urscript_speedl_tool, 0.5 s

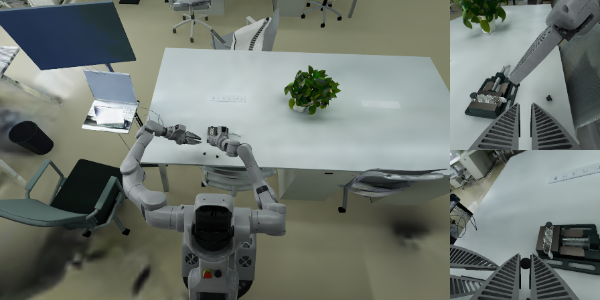R -92 1303 818, -41 66 63, 90 39 18, 15. L -163 1317 794, 79 60 11, 10 5 -99, 18. Camera 1448, 0 88 48, 100 -1 0

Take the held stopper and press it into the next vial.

speedl(in_tool([0.063, 0.044, 0.096, -0.40, 0.02, -0.25]), a=5) # right
rq_move(235) # right
speedl(in_tool([-0.019, 0.010, -0.023, -0.21, -0.22, 0.41]), a=5) # left
rq_move(217) # left
